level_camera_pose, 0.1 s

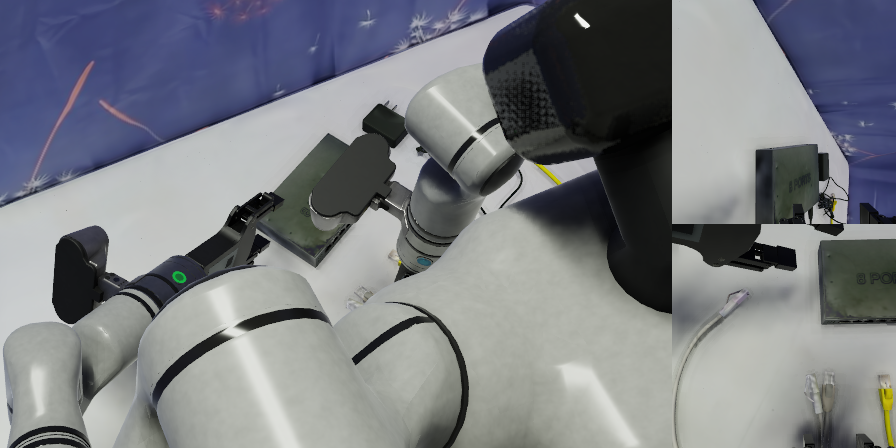R 73 832 387, -8 99 6, 60 0 80, 41. L -80 792 463, 46 50 74, 30 -87 40, 52. Camera 896, 0 86 51, 100 0 0
R518708347492599506560500580041 L480698366546550574530413540052

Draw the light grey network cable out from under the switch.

L480699365546550573531414540052
